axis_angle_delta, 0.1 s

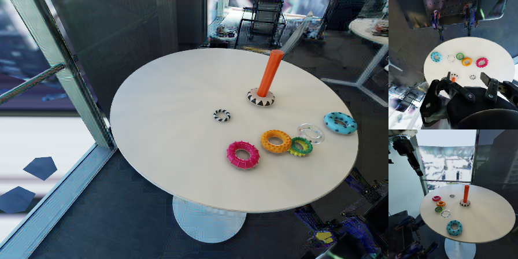R 348 56 299, 25 -14 -96, 10 99 -12, 88. Camera 274 497 457, 59 -36 -72, -50 -86 2

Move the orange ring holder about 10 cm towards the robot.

position: 1.2 -0.6 -0.2; rotation: 0.27 -0.27 0.92 1.9
